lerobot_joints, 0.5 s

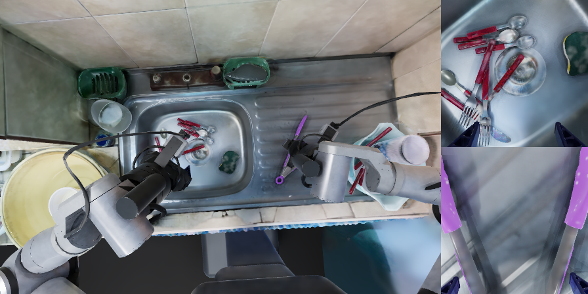R joints -68 -61 73 -120 -61 84 29, 329 -200 129, 20 -16 -97, -64 -77 0, 87. L joints -35 66 -16 -136 72 93 65, 330 188 252, 30 -23 -93, -62 -79 0, 61. Camera 331 70 871, 5 0 -100, -7 -100 0
{"right_j1.pos": -68.3, "right_j2.pos": -60.7, "right_j3.pos": 72.9, "right_j4.pos": -120.3, "right_j5.pos": -60.7, "right_j6.pos": 83.7, "right_j7.pos": 28.8, "right_grip.pos": 84, "left_j1.pos": -35.1, "left_j2.pos": 66.1, "left_j3.pos": -16.0, "left_j4.pos": -135.9, "left_j5.pos": 71.8, "left_j6.pos": 92.6, "left_j7.pos": 65.0, "left_grip.pos": 59}

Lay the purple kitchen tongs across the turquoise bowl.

{"right_j1.pos": -68.1, "right_j2.pos": -60.4, "right_j3.pos": 73.2, "right_j4.pos": -120.3, "right_j5.pos": -60.2, "right_j6.pos": 83.5, "right_j7.pos": 28.7, "right_grip.pos": 13, "left_j1.pos": -35.1, "left_j2.pos": 66.1, "left_j3.pos": -16.0, "left_j4.pos": -135.9, "left_j5.pos": 71.8, "left_j6.pos": 92.6, "left_j7.pos": 65.0, "left_grip.pos": 58}
